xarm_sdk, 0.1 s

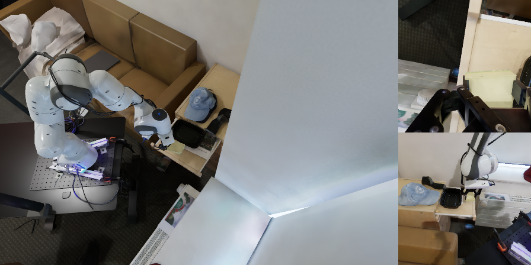R 473 65 42, -1 0 -100, 47 88 -1, 58. Camera 622 -485 1258, 4 45 -89, 100 -7 0
arm.set_servo_cartesian([473.2, 65.3, 42.1, -179.6, -0.3, 151.9])
arm.set_gripper_position(577)

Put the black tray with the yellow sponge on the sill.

arm.set_servo_cartesian([494.7, 87.8, 41.0, -179.6, -0.3, 150.8])
arm.set_gripper_position(175)
